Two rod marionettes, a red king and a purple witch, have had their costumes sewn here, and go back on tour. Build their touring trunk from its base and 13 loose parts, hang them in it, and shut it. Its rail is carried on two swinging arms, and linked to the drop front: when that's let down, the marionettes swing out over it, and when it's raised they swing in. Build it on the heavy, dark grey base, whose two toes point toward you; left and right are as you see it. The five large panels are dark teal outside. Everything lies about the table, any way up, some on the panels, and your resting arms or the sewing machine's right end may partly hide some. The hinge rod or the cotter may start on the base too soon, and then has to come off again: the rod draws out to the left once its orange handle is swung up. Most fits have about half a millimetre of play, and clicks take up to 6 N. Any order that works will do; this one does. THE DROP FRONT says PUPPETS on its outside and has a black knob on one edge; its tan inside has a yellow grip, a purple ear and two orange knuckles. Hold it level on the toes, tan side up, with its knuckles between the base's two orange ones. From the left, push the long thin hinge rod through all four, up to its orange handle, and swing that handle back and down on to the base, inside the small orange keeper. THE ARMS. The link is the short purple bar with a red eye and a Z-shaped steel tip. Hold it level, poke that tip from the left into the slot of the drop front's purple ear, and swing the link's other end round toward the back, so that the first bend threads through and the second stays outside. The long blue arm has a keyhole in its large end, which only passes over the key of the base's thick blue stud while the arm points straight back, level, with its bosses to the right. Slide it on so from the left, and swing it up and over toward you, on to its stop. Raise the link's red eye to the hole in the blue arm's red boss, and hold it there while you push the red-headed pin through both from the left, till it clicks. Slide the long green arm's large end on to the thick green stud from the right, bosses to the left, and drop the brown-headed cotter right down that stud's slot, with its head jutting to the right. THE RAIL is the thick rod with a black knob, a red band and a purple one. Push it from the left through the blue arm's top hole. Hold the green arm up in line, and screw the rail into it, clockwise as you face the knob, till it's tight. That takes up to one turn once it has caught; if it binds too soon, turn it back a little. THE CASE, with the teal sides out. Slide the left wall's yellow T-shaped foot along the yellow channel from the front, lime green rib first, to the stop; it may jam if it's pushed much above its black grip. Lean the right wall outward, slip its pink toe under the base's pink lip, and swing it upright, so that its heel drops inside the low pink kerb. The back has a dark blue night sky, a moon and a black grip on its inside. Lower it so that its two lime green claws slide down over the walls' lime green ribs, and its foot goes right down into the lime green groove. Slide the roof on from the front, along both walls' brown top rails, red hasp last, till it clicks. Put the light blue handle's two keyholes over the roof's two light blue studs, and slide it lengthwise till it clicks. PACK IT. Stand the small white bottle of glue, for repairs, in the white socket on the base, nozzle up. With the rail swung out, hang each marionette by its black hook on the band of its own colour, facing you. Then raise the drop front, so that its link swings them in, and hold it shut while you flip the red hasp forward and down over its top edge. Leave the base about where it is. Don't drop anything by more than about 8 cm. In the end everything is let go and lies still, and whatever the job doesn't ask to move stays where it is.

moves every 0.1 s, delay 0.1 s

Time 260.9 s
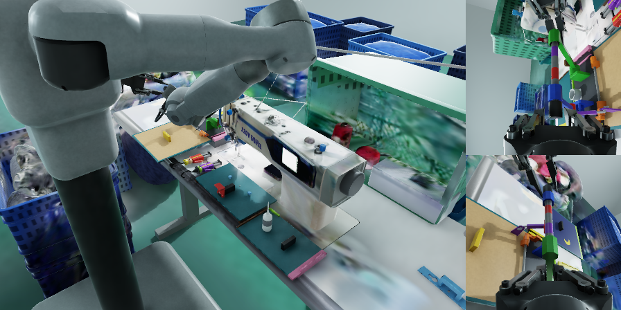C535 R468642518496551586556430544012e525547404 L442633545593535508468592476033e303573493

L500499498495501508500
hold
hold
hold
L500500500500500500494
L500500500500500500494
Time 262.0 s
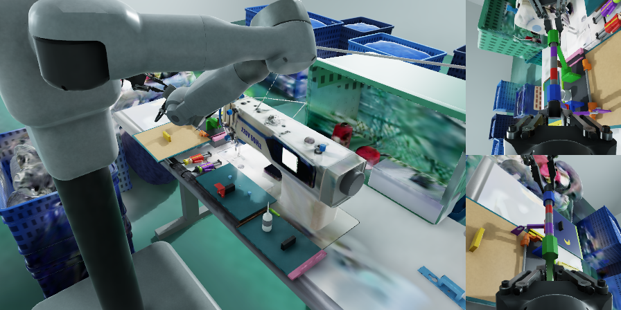C535 R468642518496551586556430544012e525547404 L442633545590544505459586470021e303569498

L500500500500500500494
L500500500500500500494
L500500500500500500504
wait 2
L501500499
L501500498
L501502498504500495500
L500503498507500489500
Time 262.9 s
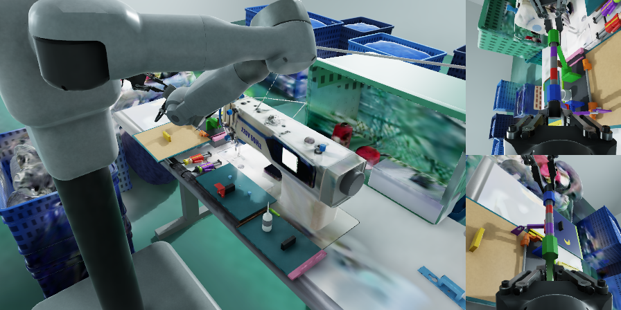C535 R468642518496551586556430544012e525547404 L442633545590543506460587472021e303570497

L499504497507500487500
L500504498508500488500
L501503498508500489500
L501503498507500489500
L501503499508500488500
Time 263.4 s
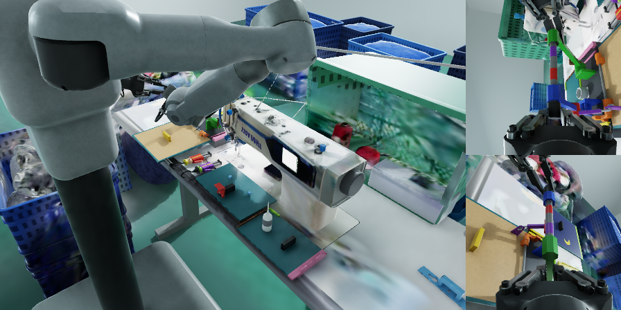C535 R468642518496551586556430544012e525547404 L442633545597521511480597487021e303578490

L501503499508500488500
L501503499507500489505e510518496
L501503499508501489500e511518498
L501503499508501489500
L501504499508500488500
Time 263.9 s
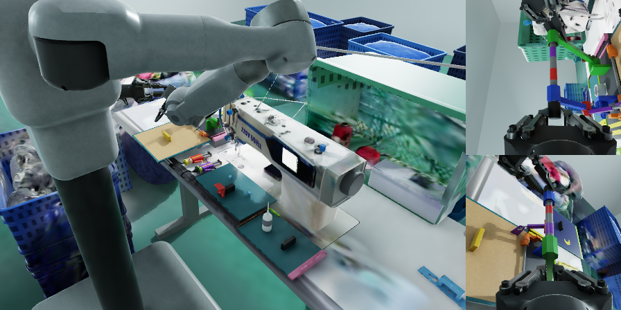C535 R468642518496551586556430544012e525547404 L442633544599499512501600502022e308588486

L501503499508500488500
L502504500508500488500
L501502500508500488500
L501500500508499488500
L501501500505499493500e516518491
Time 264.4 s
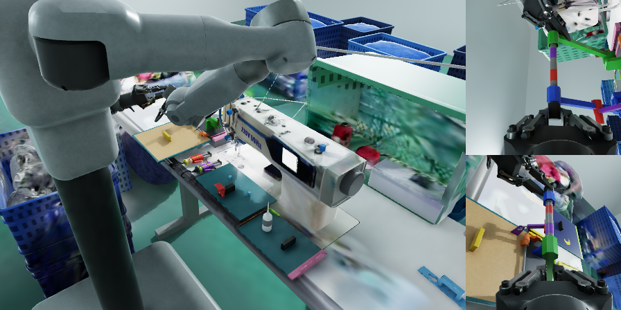C535 R468642518496551586556430544012e525547404 L442632544596475509523596518020e316599485

Le508510492
hold
hold
hold
R500500500500500501514 L501500500500501500514
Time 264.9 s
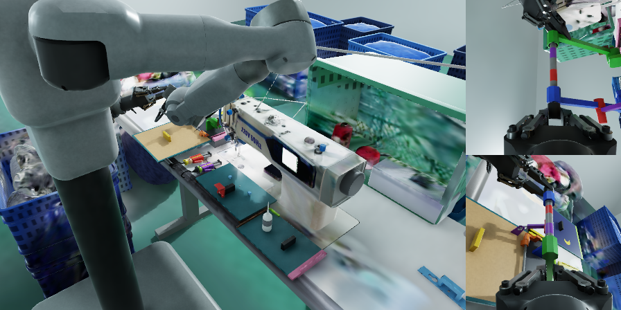C535 R468642518496551586556430544012e525547404 L442632544595471509527594521020e320602483

R500500500500500501511 L501500500500500500510
R501500499499500500509 L501501500500500500507
hold
hold
R498501499
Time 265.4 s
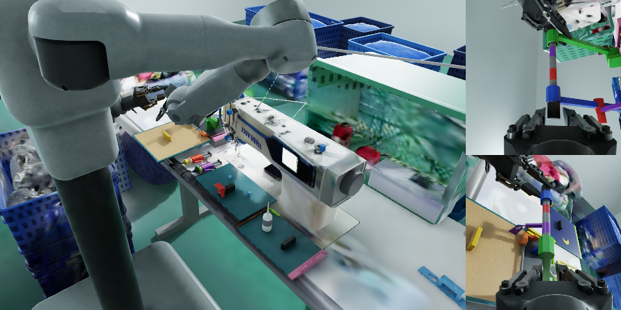C535 R469641518497551586556430544022e525547404 L442632544595471509527594521030e320603483

R498501499
hold
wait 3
R500495491500500500515 L491502499500500500506
R500490483500500500515 L482505499500500500506
R502487478500501500511 L477509499
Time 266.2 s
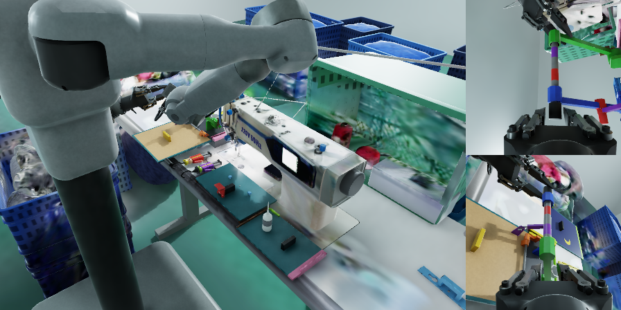C535 R468640516496552586556430545030e525546402 L441632543595470509528594521033e319602483

R503487478 L477509500e494497491
R504491471498500502500 L485504494499502504500e490493491
R507495465495500505500 L493500490498503507500
R509497462494501506500 L497495487499505508500
R508496477497502503500 L498494492500504504500
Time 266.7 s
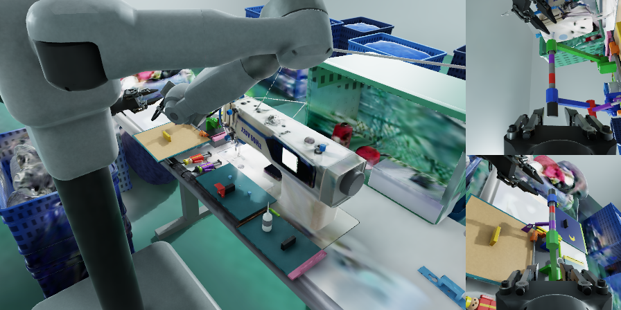C535 R468637504494555584559434547037e528540392 L434635541597476507523596519035e315599480

R509498476496502503500 L500495490500504505500
R509500469494501505500 L502496486499506508500
R512500464494502505500 L502492483499507509500
R516499465494502505500e498486455 L503492483499507510500
R516500465493502505500e495486453 L503493481499507510500
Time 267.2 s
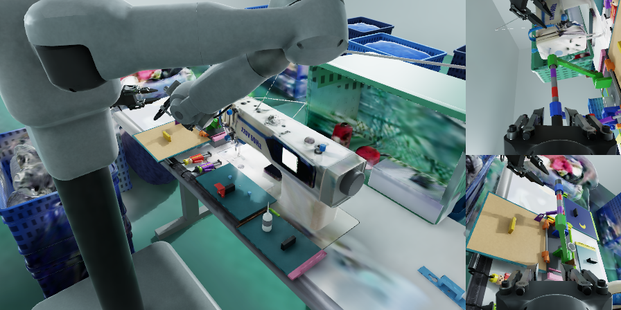C535 R471636487490563577565445553037e528532376 L434633534599490497510598516035e308589483

R519499469494503504500 L503493482499507509500e487470518
R519500470494503503500 L503494481499507510500e488467522
R522501469494503503500 L504496479499508511500
R521500473495502503500 L504495481499507509500
R523501474494503502500 L505495482500506510500e496470521
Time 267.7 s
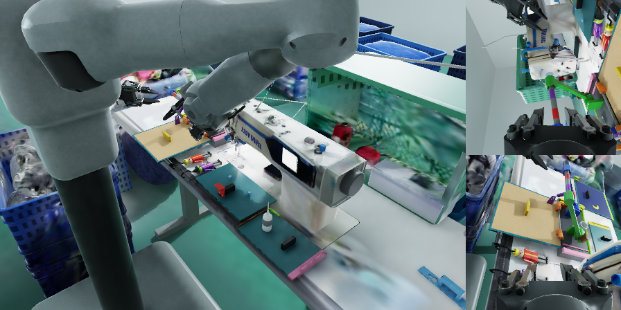C535 R478638471487571569570457557037e525526356 L436632525599508485494599514035e303576491

R525502473494504502500 L506496481500507512500e497465526
R523501477495504501500e487499467 L505495481499507509500
R525501478495504501500e486501467 L506497481499506510500
R527502475494504501500 L507500479500507513500e504472524
R525502481496504500500 L507495482500506509500e506473526
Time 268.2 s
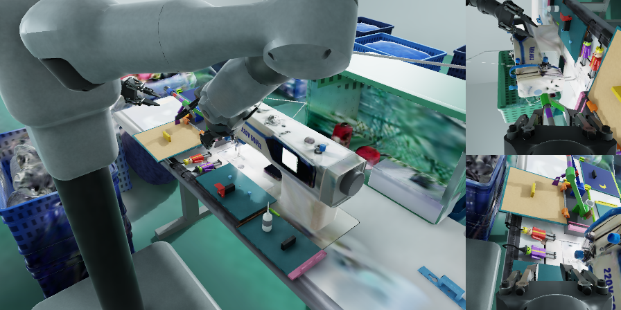C535 R487639458486578561574467559037e519523341 L439631517593527475476596514035e302564500

R525501481496505500500 L508499482501506510500
R526503476494505501500 L509505480501506513500
R522501483496504501500 L509498484501505508500
R524501483496504500500 L510502483502505509500e514483525
R525503477495505500500 L512510481503505514500e523478536
